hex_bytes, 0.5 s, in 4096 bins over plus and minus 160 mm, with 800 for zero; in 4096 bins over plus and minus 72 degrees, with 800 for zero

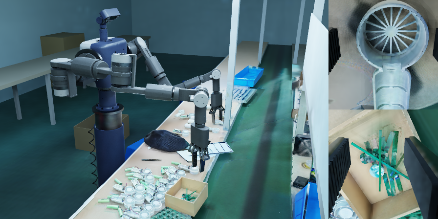R 147 723 1258, 0 100 1, 57 1 -82, 40. L 365 851 2104, 7 99 -9, 76 0 65, 65. Camera 872, 0 34 94, 100 0 0

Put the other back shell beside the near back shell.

8008008008008008007177FB8047FD8147FD802749
